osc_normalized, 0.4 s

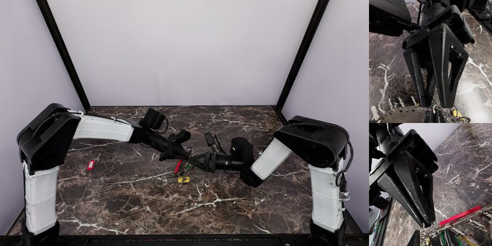R 277 -34 83, 21 97 -15, 72 -26 -64, 28. L 285 -4 93, -16 -85 -51, -98 18 2, 2. Camera -171 2 656, 76 0 -65, -1 -100 0

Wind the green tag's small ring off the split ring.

[0.001, -0.001, 0.005, 0.004, -0.012, -0.008, 0.40, 0.002, 0.000, -0.001, 0.000, 0.000, 0.000, 1.00]
